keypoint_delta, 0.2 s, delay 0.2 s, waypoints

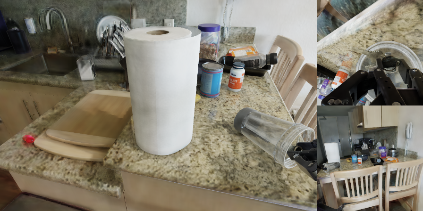R 297 320 315, -14 68 72, -84 31 -45, 31. Camera 369, -1 53 85, 100 3 0

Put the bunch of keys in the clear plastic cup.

R498513506468503491519484519
